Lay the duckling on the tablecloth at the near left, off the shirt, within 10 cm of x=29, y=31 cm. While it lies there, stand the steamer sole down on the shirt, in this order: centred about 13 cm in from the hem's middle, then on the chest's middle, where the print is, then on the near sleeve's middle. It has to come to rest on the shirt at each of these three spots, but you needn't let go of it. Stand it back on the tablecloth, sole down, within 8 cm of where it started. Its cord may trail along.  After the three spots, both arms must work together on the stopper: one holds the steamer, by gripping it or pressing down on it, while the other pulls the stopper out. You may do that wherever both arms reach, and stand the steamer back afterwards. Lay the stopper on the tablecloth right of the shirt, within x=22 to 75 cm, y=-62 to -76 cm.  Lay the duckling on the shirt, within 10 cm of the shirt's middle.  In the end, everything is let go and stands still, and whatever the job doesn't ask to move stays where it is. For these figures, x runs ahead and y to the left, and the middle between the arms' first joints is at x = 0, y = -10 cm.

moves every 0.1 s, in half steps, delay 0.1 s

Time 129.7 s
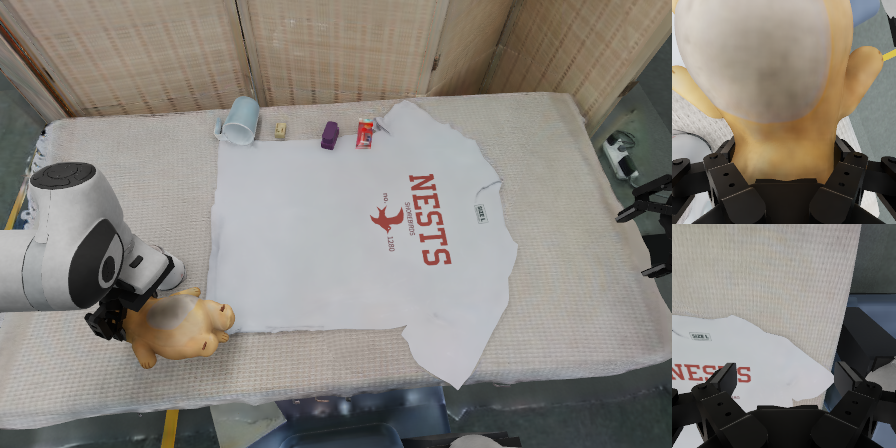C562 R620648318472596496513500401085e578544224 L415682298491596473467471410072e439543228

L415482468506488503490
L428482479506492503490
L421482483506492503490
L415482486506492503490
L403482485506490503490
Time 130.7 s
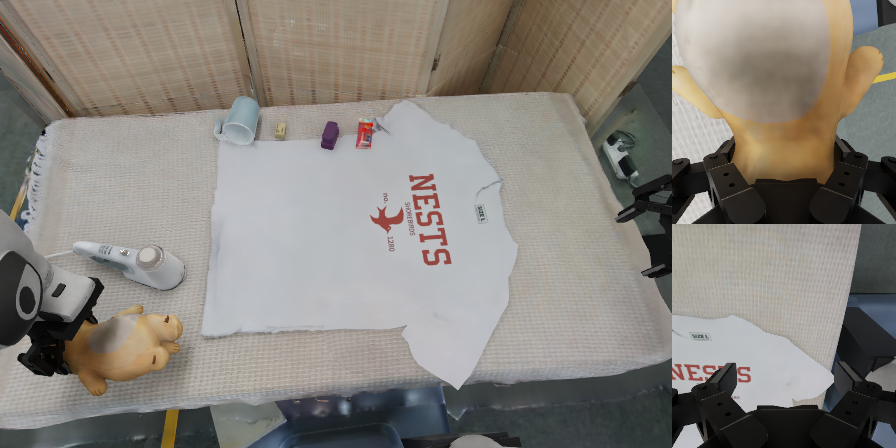C562 R620648318472596496513500401085e578544224 L391682285498597474489474404072e435543224

L407524499500492504490
L419540506
L430548510
L442536513496506504490
L450534516496508504490
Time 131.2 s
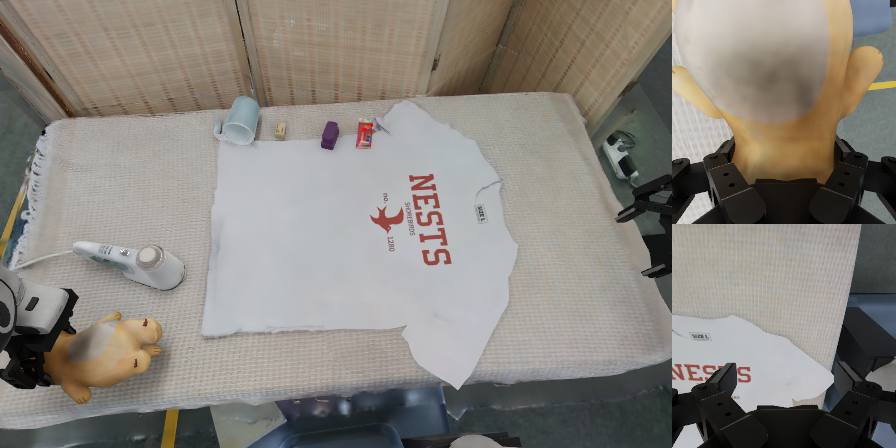C562 R620648318472596496513500401085e578544224 L383689282499597475495475403072e432544229

L454530517498508504490
L453528519498508502490
L456520517498508502490
L458518517498508502490
L459516519500508502490
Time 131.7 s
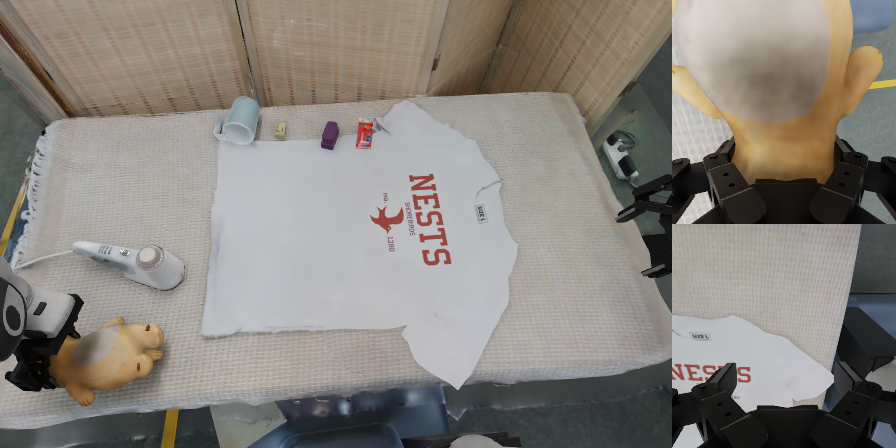C562 R620648318472596496513500401085e578544224 L382694282499597474495474404072e429545236

L461516520500508502490
L461518520500506502490
L462520518500506502490
L464518518500506502490
L464512518500506502490
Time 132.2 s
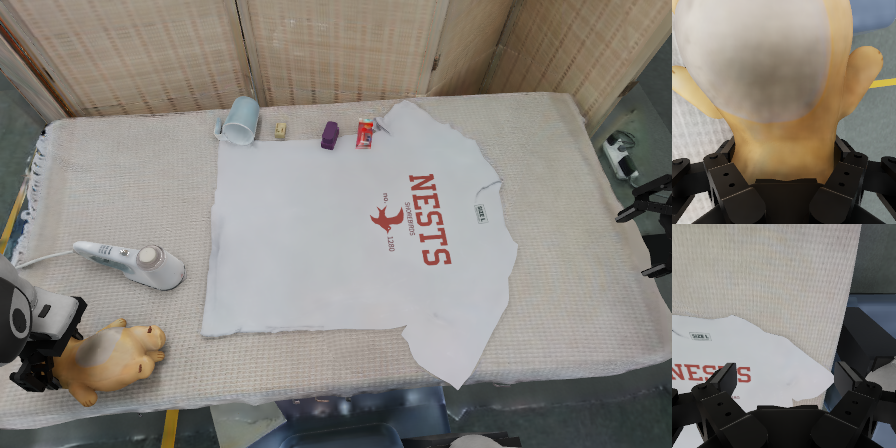C562 R620648318472596496513500401085e578544224 L381697282499597474494474404072e428546239

L463506520500506502490
L463502520500506502490
L463500520
L463498520
L468500518
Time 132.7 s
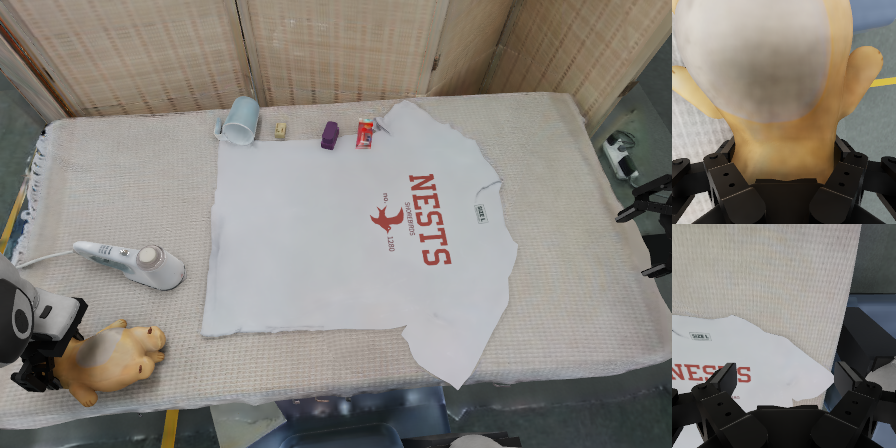C562 R620648318472596496513500401085e578544224 L380698283498597474493474404072e427546241

L478502512
L491504507
hold
L506500501
L506496499
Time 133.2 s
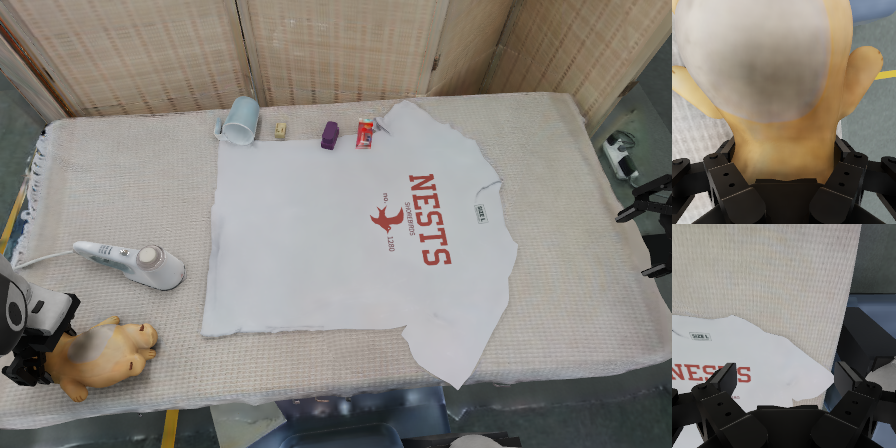C562 R620648318472596496513500401085e578544224 L376698284497596474492474404072e426547244

L504496498
L504496496
L504496496
L504496496
L504496496
L504496496
L504496496
L504496496
L504496496
L504496496
L504496498
L504496498
L504496498
L502496500
hold
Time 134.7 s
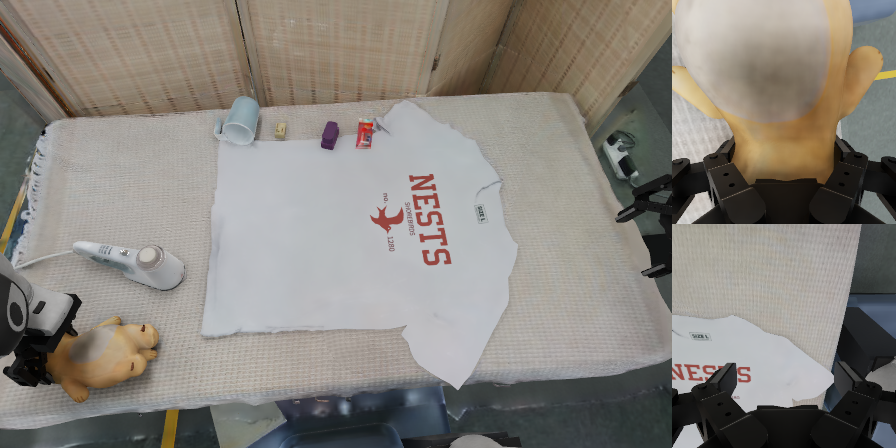C562 R620648318472596496513500401085e578544224 L377698284497597474492474404072e426547243

L500500500500500500514
L498502500500500500513
L500488504500500500513
L499472508500500500508
L500452514
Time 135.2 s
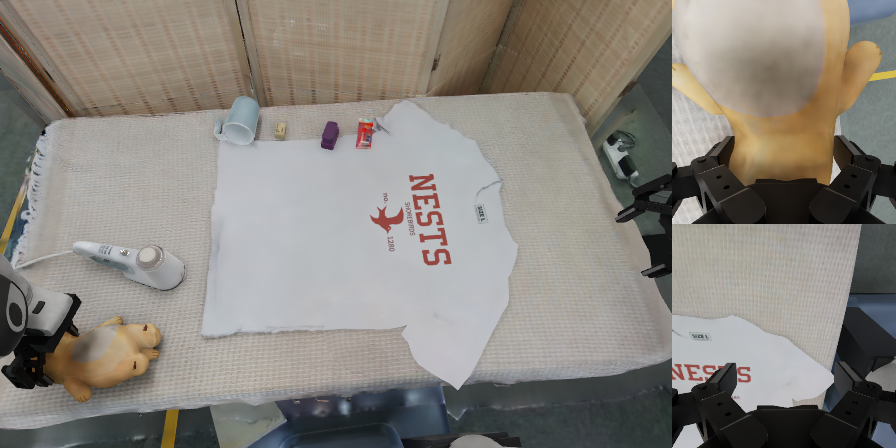C562 R620648318472596496513500401085e578544224 L377697284497597474492474404085e426547242

L500436518
L499418526
L498406532
L501390546
L505378557
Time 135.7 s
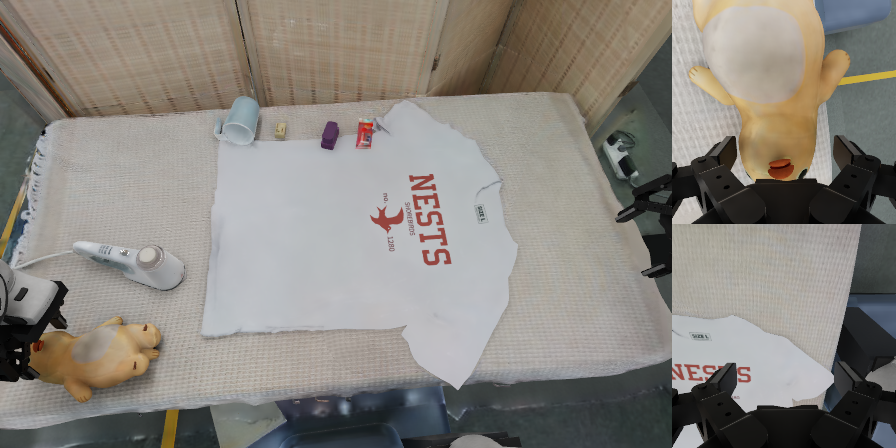C562 R620648318472596496513500401085e578544224 L377683287497597474492474404085e431544232

L513400578503498492500
L523426593508496485500
L527456598511496479500
L526486602511498475500
L526504606509500473500
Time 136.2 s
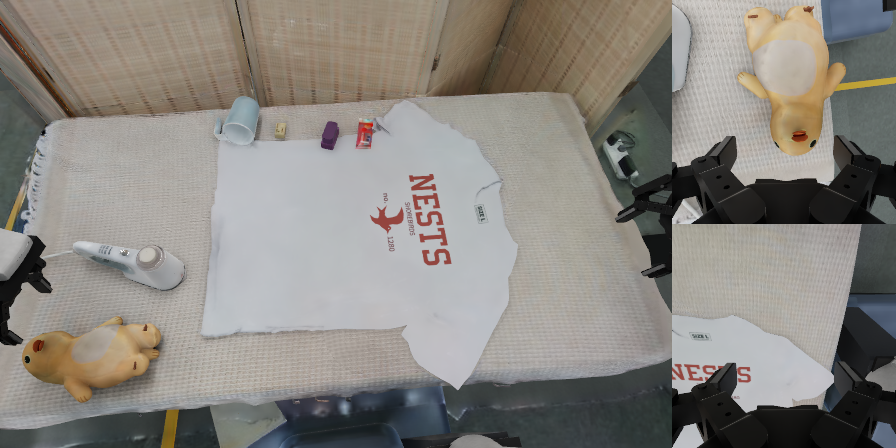C562 R620648318472596496513500401085e578544224 L380667298502598479493479402085e435543225

L523518611509500473500
L520526617507500473500
L520530621507500471500
L520532621507500473500
L518530619507500473500
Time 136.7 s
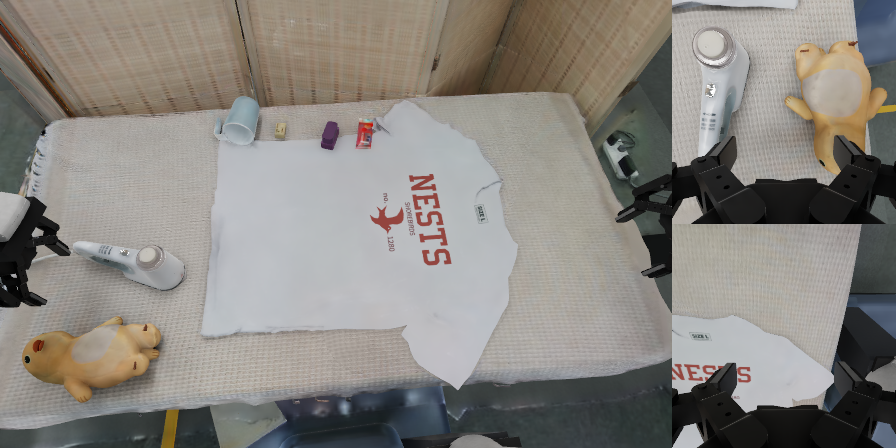C562 R620648318472596496513500401085e578544224 L386665314517598488493489401085e432544233

L517530611507500477500
L514528600507502479500
L512526588506502481500
L507526573504502484500
L507524563504502486500
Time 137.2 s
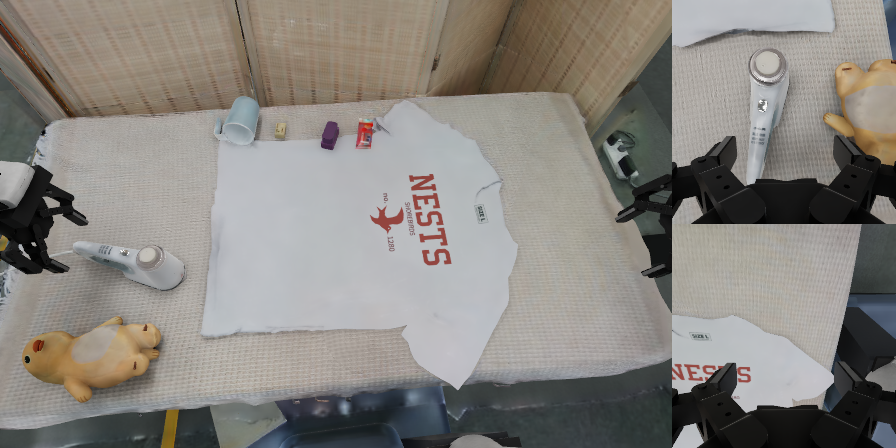C562 R620648318472596496513500401085e578544224 L390666329529595494494496400085e429547245

L505524557503502488500
L506524553503502488500
L504524551503502488500
L504526549503502490500
L504526549503502490500
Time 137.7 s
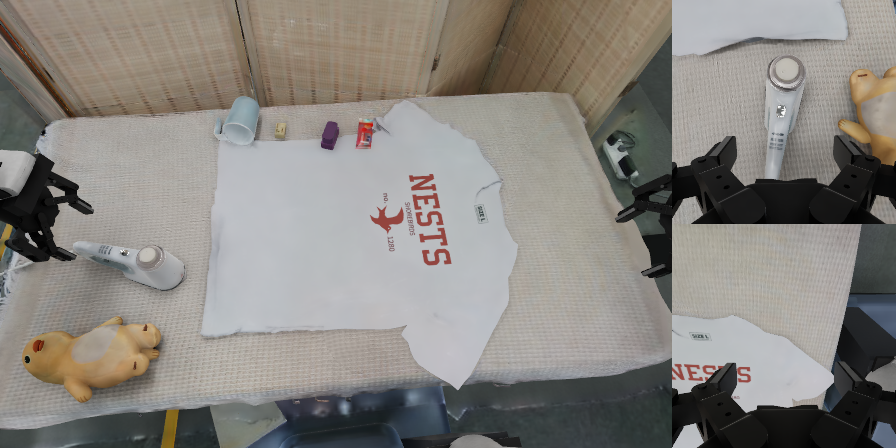C562 R620648318472596496513500401085e578544224 L391666333533594496495498400085e428548248

L505526547503502490500
L503526541503502490500
L500526534501504492500
L498526530501504494500
L499524528501502494500
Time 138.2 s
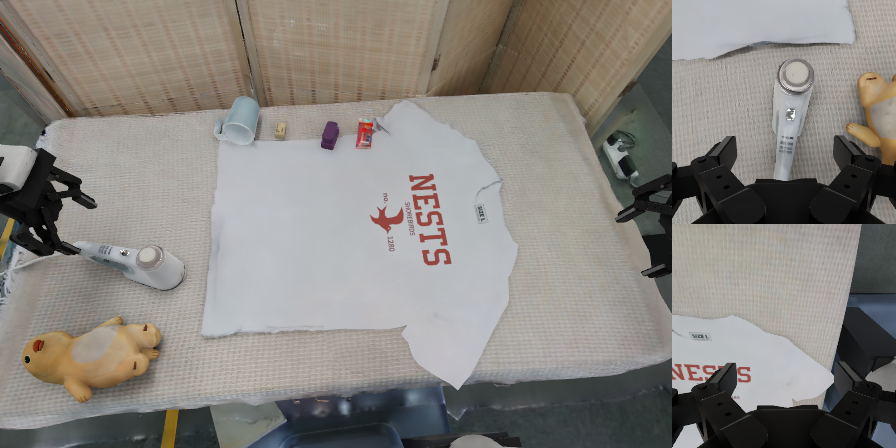C562 R620648318472596496513500401085e578544224 L392666336535594497495499400085e428549250

L499524528501502494500
L499524528501502494500
L497526524
L498524516
L499520508
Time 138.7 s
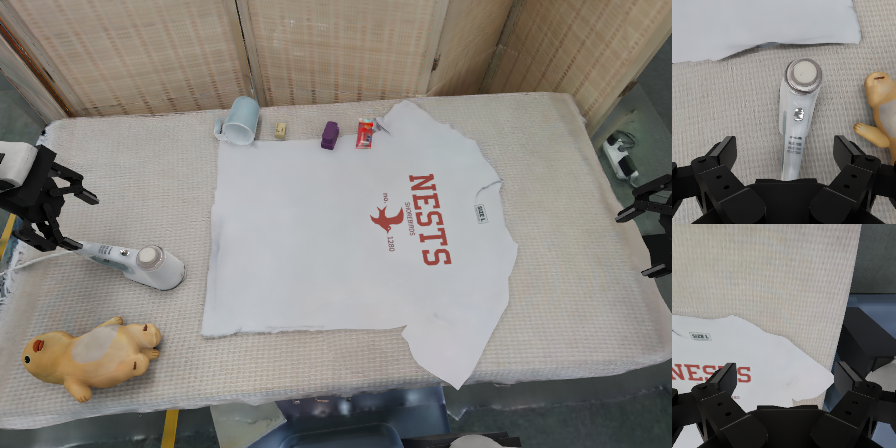C562 R620648318472596496513500401085e578544224 L391668339537593498494500400085e427550253

L500510502
hold
L502492496
L502490496
L503492494
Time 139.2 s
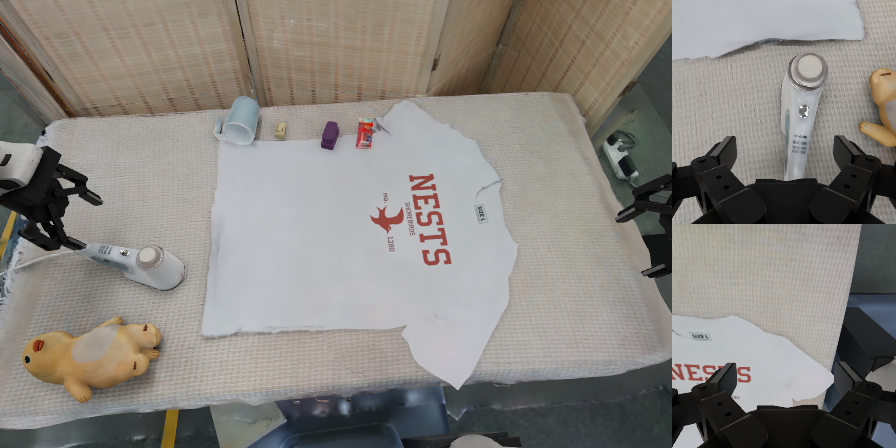C562 R620648318472596496513500401085e578544224 L391670340537593497493499400085e426552256

L503492494
L503492494
L503492494
L503494494
L503498494
L503500492
L503504492
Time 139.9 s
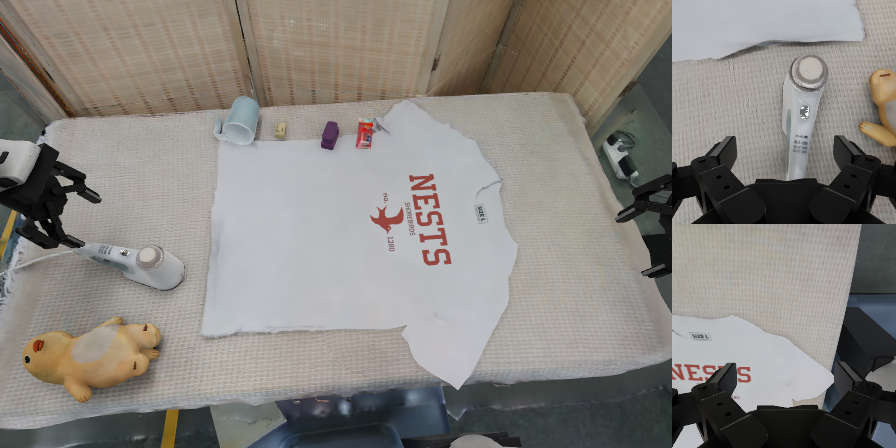C562 R620648318472596496513500401085e578544224 L391669340537593497493500400085e426551255

L503504492
L500502496
hold
hold
hold
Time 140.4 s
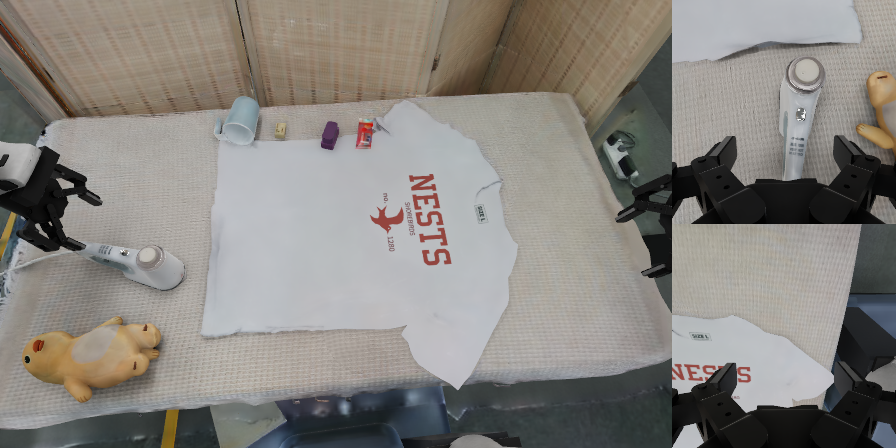C562 R620648318472596496513500401085e578544224 L392669339538593497493499400085e426551255

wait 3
L496520496500506502481
L495538491500510502481
L494566483500518502482
L492586479500524502500
L490588481500524502500
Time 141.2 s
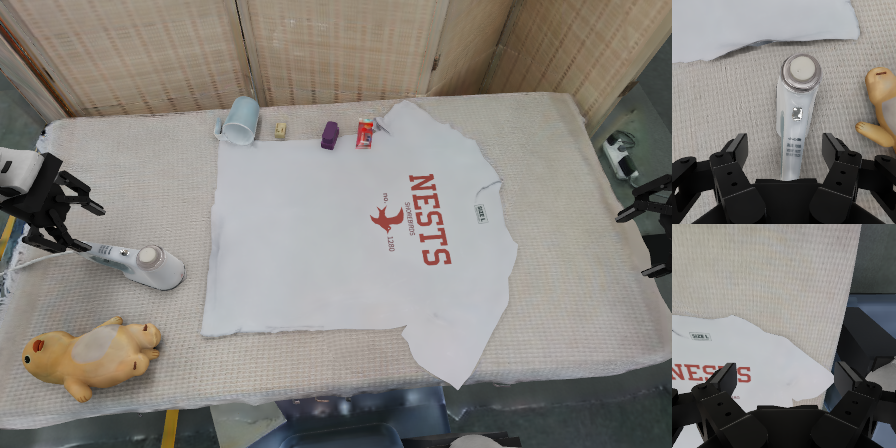C562 R620648318472596496513500401085e578544224 L392674337537593496488500401066e426552256

L495588487498520502500
L498578496498514500500
L504568500500510500500
L504554504500508500500
L505546507
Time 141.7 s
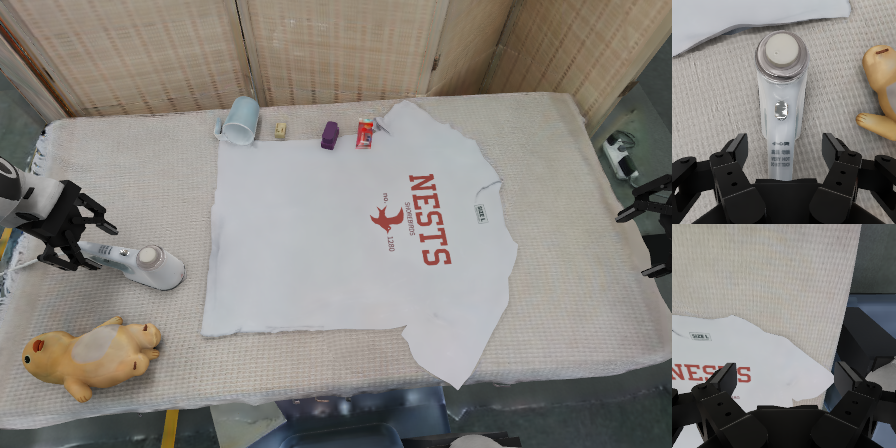C562 R620648318472596496513500401085e578544224 L392685334536593492481499402066e425554260

L505540509
L505538511
L505538511
L505538509
L505538509
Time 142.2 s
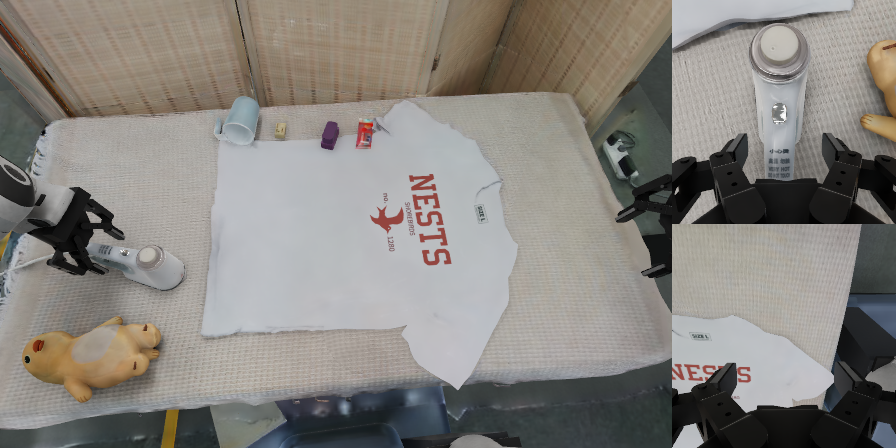C562 R620648318472596496513500401085e578544224 L394689333536593492481499402066e425555262

L505536509
L503532510
L503526512
L501522512
L501520512
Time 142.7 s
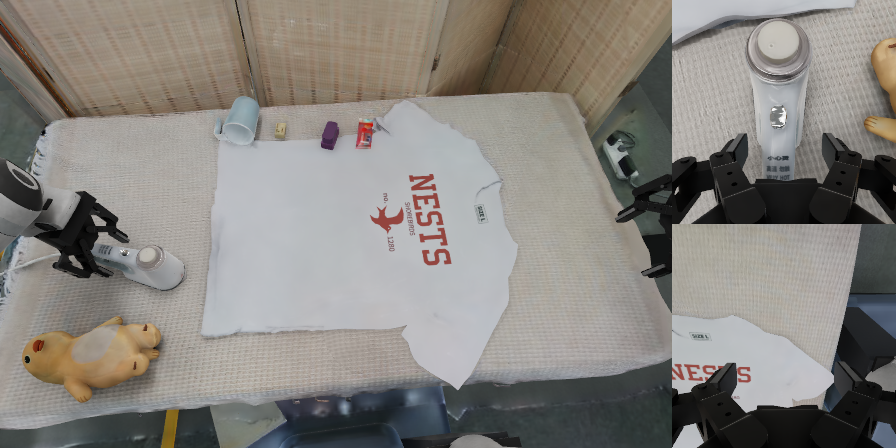C562 R620648318472596496513500401085e578544224 L395691333536593491481498402066e424556263

L499520512
L499520512
L499518510
L497512510
L495506509
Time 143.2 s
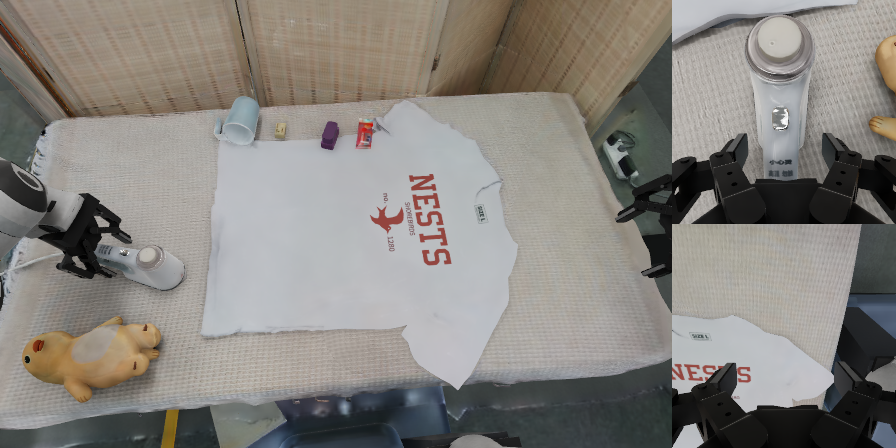C562 R620648318472596496513500401085e578544224 L395694333536593492479499402066e424557264

L493500509
L493496505
L498494502
L500496498
L504496496
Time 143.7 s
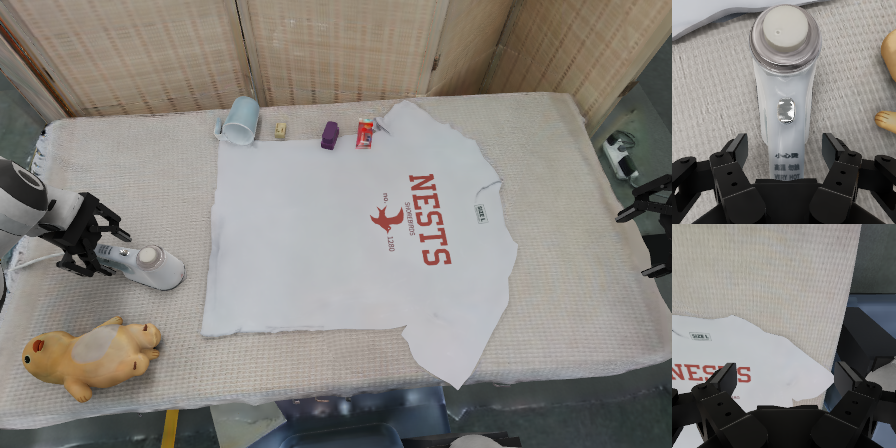C562 R620648318472596496513500401085e578544224 L394694335536593492479500402066e423558265

L504498496
L504498496
L504498496
L502498496
L502498498
L500498498
hold
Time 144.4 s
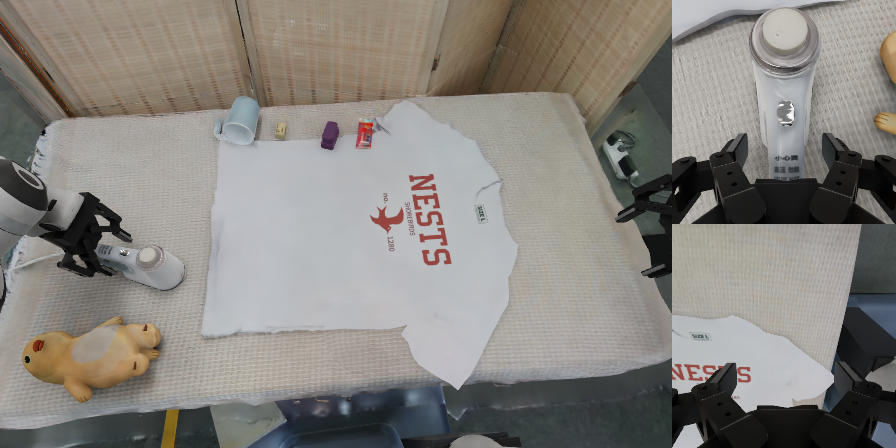C562 R620648318472596496513500401085e578544224 L394694334536593492479499402066e423558265

hold
L500498500500500500460
L500498500500500500460
L500498500500500500460
L500498500500500500460
L500498500500500500466
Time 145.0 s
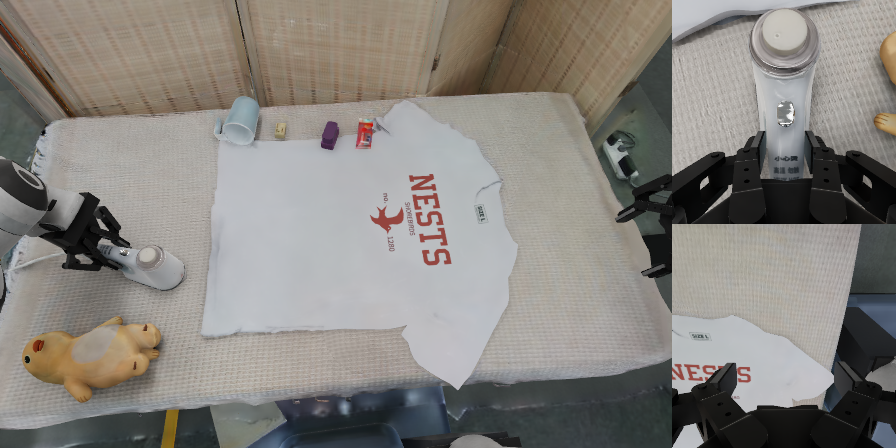C562 R620648318472596496513500401085e578544224 L395694334536593492479499402029e423558265

L500498500500500500472
L500498500500500500472
L500498500500500500472
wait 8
L500478500
L500460500
L510426503
L519398506
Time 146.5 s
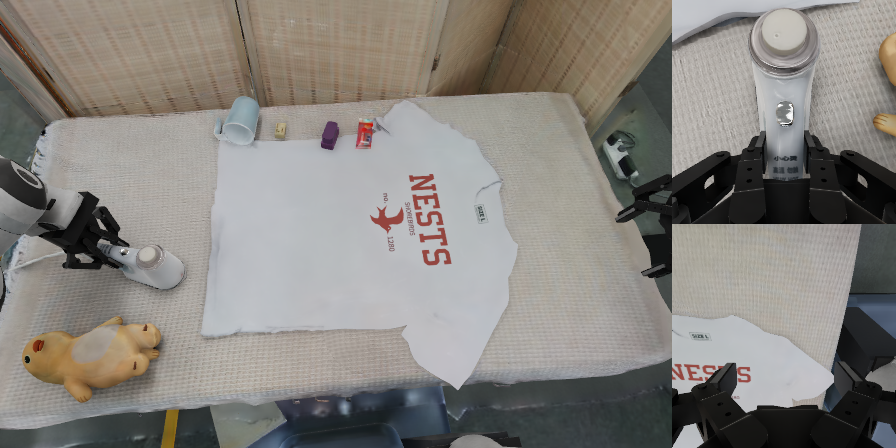C562 R620648318472596496513500401085e578544224 L395693335537592492479500402029e424557264

L543398511500496502490
L565412516499492506490
L577436515497492508490
L589466513495492507490
L596488509495492505490
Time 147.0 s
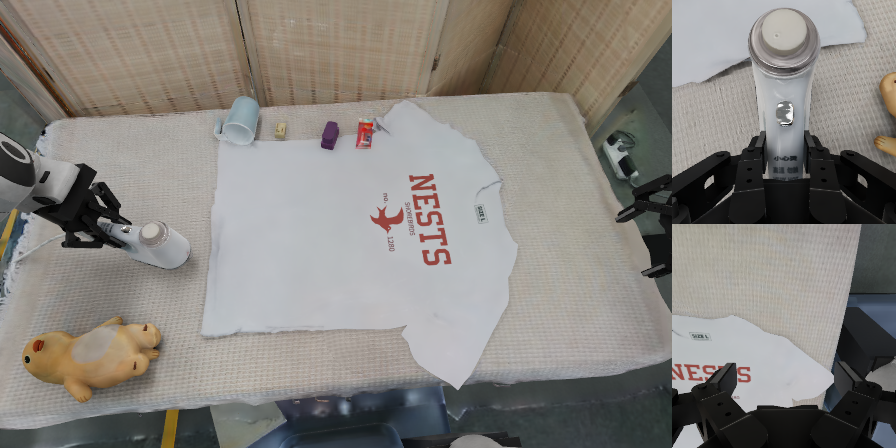C562 R620648318472596496513500401085e578544224 L403679340539592495482502402029e428553258

L595500511497492506490
L575500509499492506490
L579498515501490506490
L586494520502488504490
L598492526504488502490
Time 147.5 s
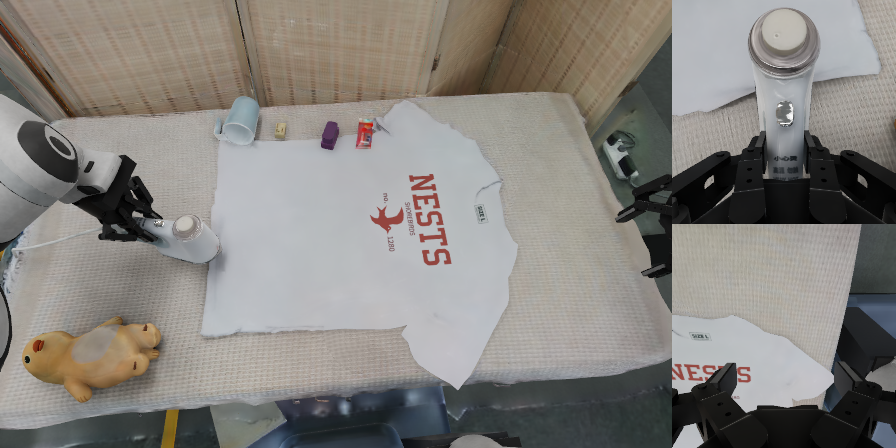C562 R620648318472596496513500401085e578544224 L418680343538592492485498401029e432552258

L580492520504490502490
L582492520504488502490
L584494520504488502490
L592496525504486502490
L576496519504488502490
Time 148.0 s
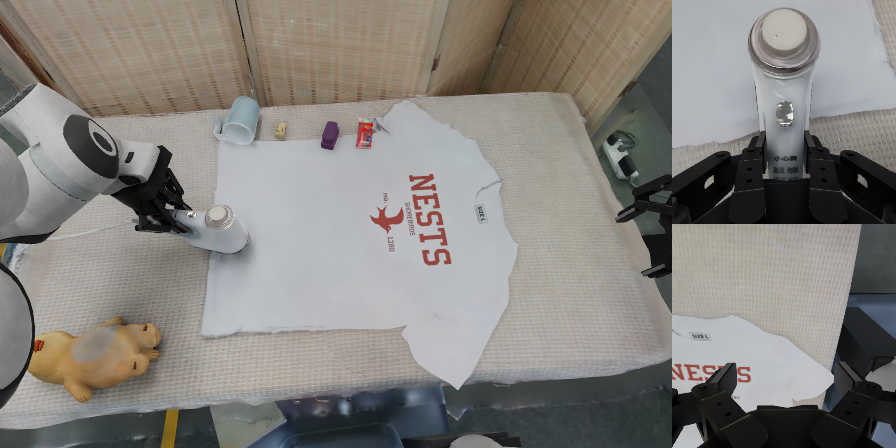C562 R620648318472596496513500401085e578544224 L431680348538592493488498401029e435552259

L580498520504488502490
L582500522504486502490
L589502527504486502490
L574502523504488502490
L576512525504488502490
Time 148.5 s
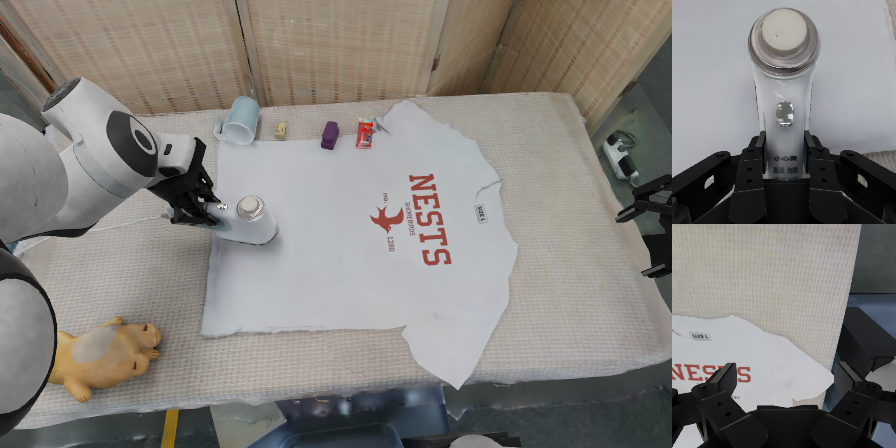C562 R620648318472596496513500401085e578544224 L446680352538592496492499400029e438552260

L573520527502486502490
L563522526502486502490
L554532522502490502490
L544538523502492502490
L528532521502492502490
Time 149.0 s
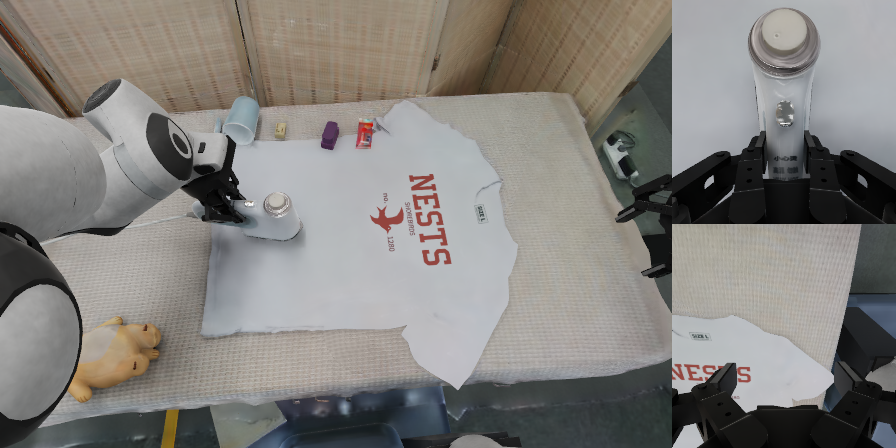C562 R620648318472596496513500401085e578544224 L457683354538592497495498400029e441553262

L520534520502492502490
L516532522504492502490
L516530522504492500490
L516522522504494500490
L514520520504496500490
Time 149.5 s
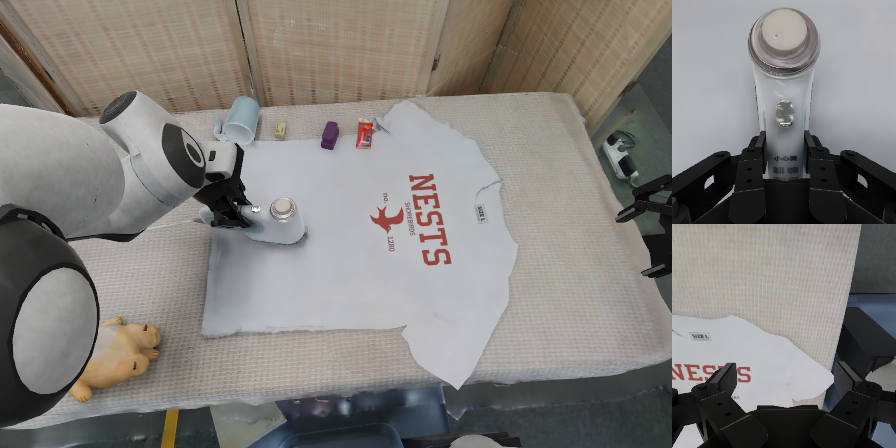C562 R620648318472596496513500401085e578544224 L459689354537593497497498400029e441555266

L514518520
L514520520506496501490
L512522520
L512522520
L512518518
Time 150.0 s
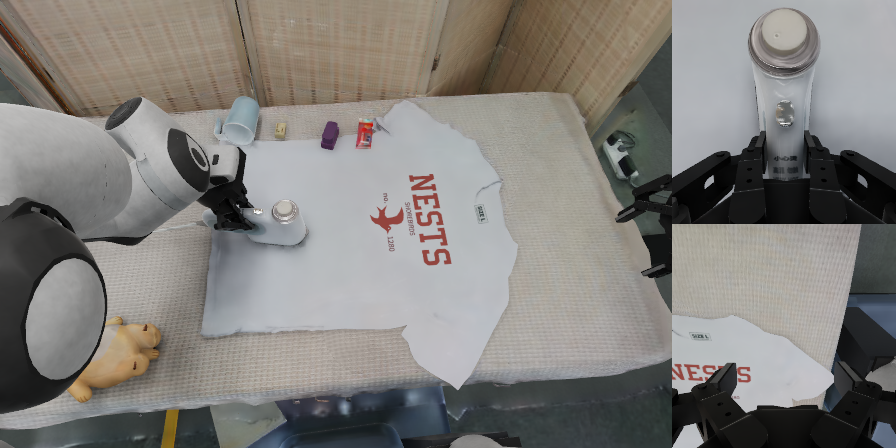C562 R620648318472596496513500401085e578544224 L459692355537593497498498400029e441556267

L512512518
L510506517
L510504519
L510502519
L510504515
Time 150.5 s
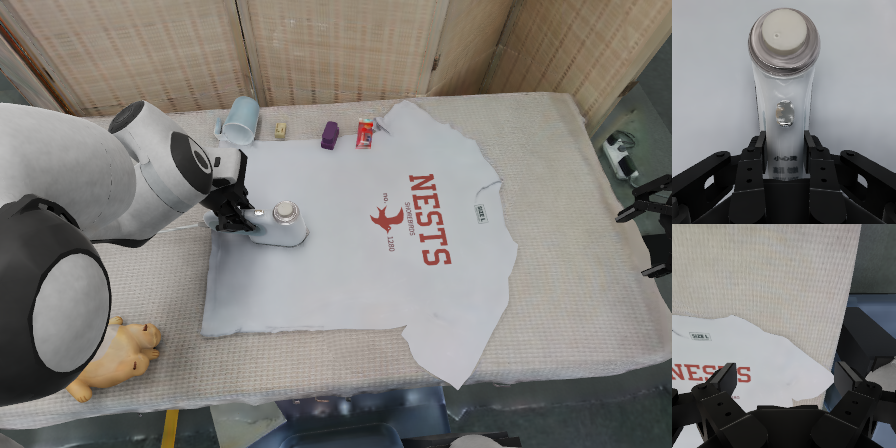C562 R620648318472596496513500401085e578544224 L459693355537593498499498400029e442557268

L509504509
L505504505
hold
hold
hold
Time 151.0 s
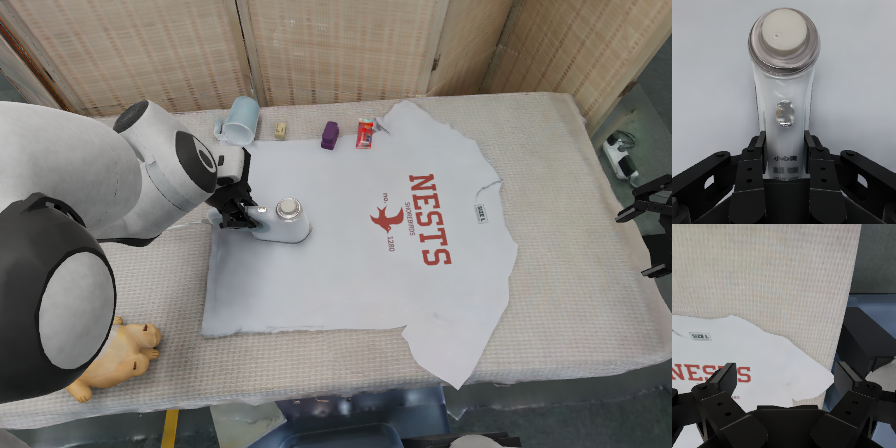C562 R620648318472596496513500401085e578544224 L461693357537593500499500400029e442558269

L498504500
L500508500
L500508500
L500506500
L500506500
